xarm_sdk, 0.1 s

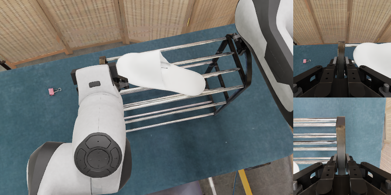R 576 -312 426, -1 0 -100, 9 -100 0, 15. L 532 99 426, 71 7 -70, 9 -100 0, 14. Camera 273 10 992, 32 -4 -95, -11 -99 0
right.set_servo_cartesian([575.6, -311.7, 426.0, -179.9, 0.4, 4.9])
right.set_gripper_position(150)
left.set_servo_cartesian([532.5, 99.1, 426.2, -179.7, -45.4, 4.8])
left.set_gripper_position(138)

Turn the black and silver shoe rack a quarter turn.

right.set_servo_cartesian([544.4, -312.7, 425.7, -180.3, 0.3, -2.6])
right.set_gripper_position(3)
left.set_servo_cartesian([559.5, 99.6, 425.0, -179.7, -45.0, -2.7])
left.set_gripper_position(0)
